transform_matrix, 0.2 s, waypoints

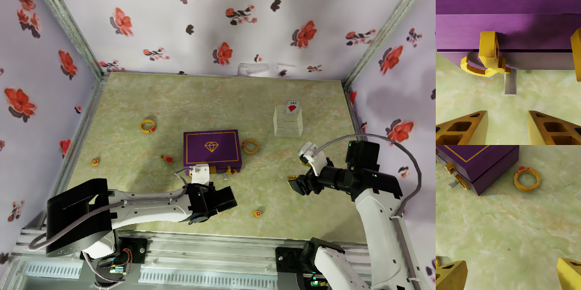R 242 -251 150, 44 54 -72, 77 -64 -1, 68. L 211 49 38, 63 10 -77, 13 -99 -2, 31. Camera -21 -15 784, 47 2 -88, 6 -100 1
right matrix: 0.460 0.772 0.438 0.242 0.550 -0.635 0.542 -0.251 0.697 -0.008 -0.717 0.150; gripper: 0.068
left matrix: 0.766 0.131 0.630 0.211 0.090 -0.991 0.097 0.049 0.637 -0.018 -0.771 0.038; gripper: 0.031

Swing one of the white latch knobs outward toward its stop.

right matrix: 0.460 0.772 0.438 0.242 0.550 -0.635 0.542 -0.251 0.697 -0.009 -0.717 0.150
left matrix: 0.762 0.123 0.636 0.213 0.094 -0.992 0.079 0.050 0.641 0.000 -0.768 0.049; gripper: 0.030
